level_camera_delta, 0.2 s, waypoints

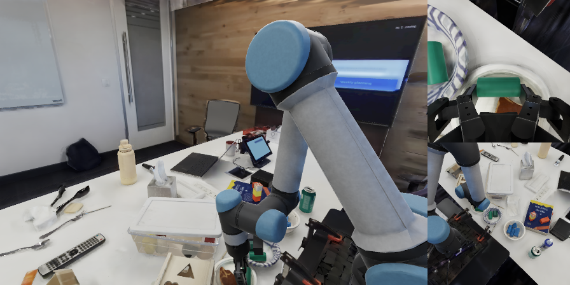R 121 630 490, 24 97 -4, -20 0 -98, 57. Camera 662, 1 34 94, 100 -3 0

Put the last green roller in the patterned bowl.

R500489500500500500460
